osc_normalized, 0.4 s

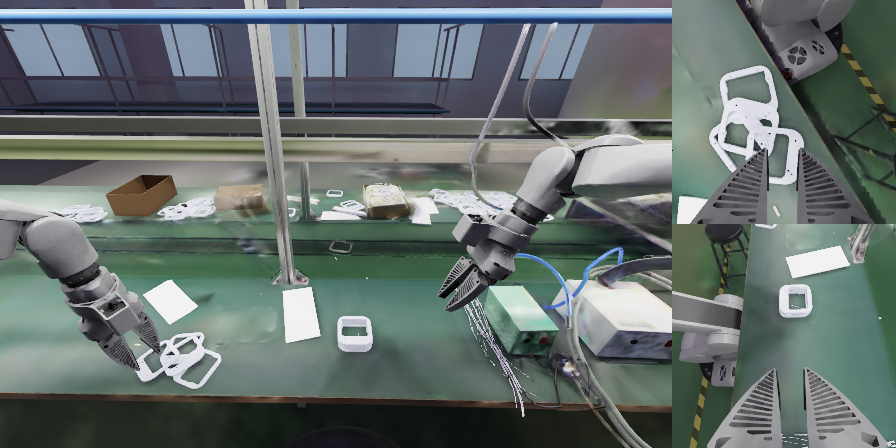R 336 -238 161, 0 41 -91, 100 0 0, 33. L 269 458 51, 0 -12 -99, -84 54 -7, 38. Base. Camera -117 24 627, 86 0 -50, 0 -100 0

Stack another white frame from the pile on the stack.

[0.000, 0.000, 0.000, 0.000, 0.000, 0.000, 0.45, -0.016, 0.079, -0.054, -0.005, -0.006, -0.095, 0.36, 0.000, 0.000, 0.000]
